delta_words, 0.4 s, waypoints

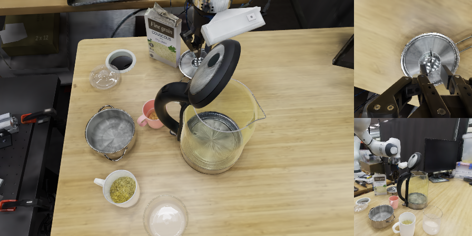R 71 536 476, -2 100 3, -90 -1 -43, 30. Camera 623, 0 89 45, 100 0 0

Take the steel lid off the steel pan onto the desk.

R left 5 down 43 away 5 ccw 1 close 1
